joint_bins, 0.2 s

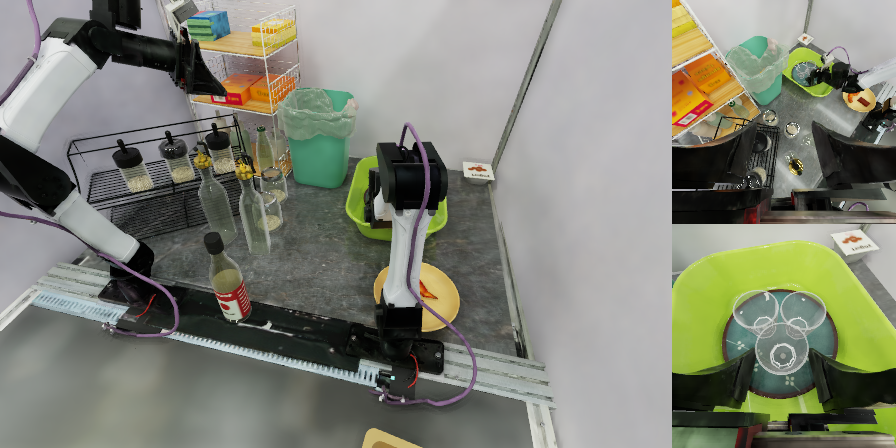R joints 14 107 40 45 27 9, 448 -252 53, 92 -21 -33, -22 -97 1, 83. L joints -9 74 100 -52 36 16, 311 170 412, 64 -69 -33, -73 -68 1, 83. Camera -359 -259 682, 72 17 -68, 23 -97 0

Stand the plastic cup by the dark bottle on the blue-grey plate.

132 111 125 102 133 131 255 128 128 128 128 128 128 255
